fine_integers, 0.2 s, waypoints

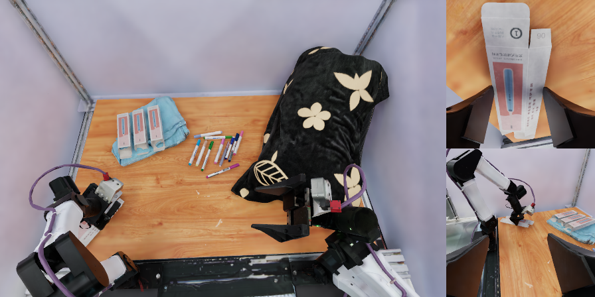R 127 -72 335, 15 95 26, 99 -15 -2, 81. L 199 439 29, 34 -4 -94, -56 -81 -17, 73. Camera -34 21 902, 49 -2 -87, -2 -100 1
12714,-7201,33515,-11135,-9393,-14345,8104,19922,43937,2860,-28759,9355,-5296,7279

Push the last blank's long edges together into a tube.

12713,-7202,33515,-11120,-9395,-14357,8172,20375,44693,2959,-27005,8873,-5485,6138
